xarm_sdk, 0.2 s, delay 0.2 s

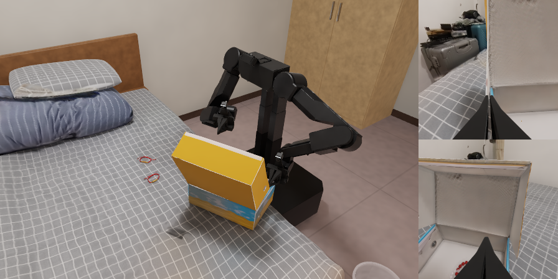R 365 133 315, 79 60 -12, 60 -80 1, 0. L 308 434 190, 92 39 -5, 39 -92 -3, 2. Camera 1067 1112 1097, -46 -69 -56, -83 55 0
right.set_servo_cartesian([364.7, 133.1, 314.9, 174.4, -83.1, 42.7])
right.set_gripper_position(0)
left.set_servo_cartesian([307.8, 433.9, 189.9, -152.8, -86.7, -4.2])
left.set_gripper_position(20)

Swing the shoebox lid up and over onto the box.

right.set_servo_cartesian([364.5, 134.4, 307.3, 178.9, -82.3, 38.2])
left.set_servo_cartesian([306.0, 433.7, 188.6, -157.6, -86.8, 1.0])
left.set_gripper_position(0)
